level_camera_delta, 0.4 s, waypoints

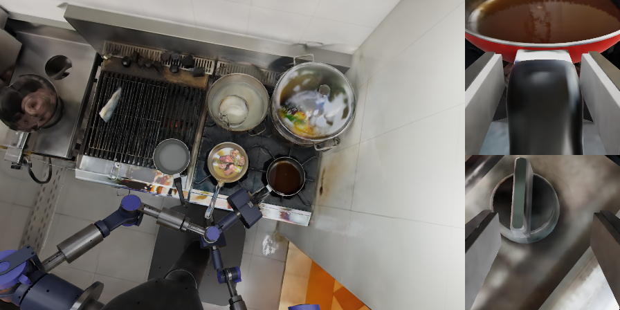R -129 1340 -131, -25 37 89, -65 -75 13, 45. L 149 1147 -8, 74 41 53, 58 1 -81, 37. Camera 1240, 0 99 14, 100 0 0

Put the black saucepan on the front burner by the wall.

R501501500500500500499 L501506499500499500463
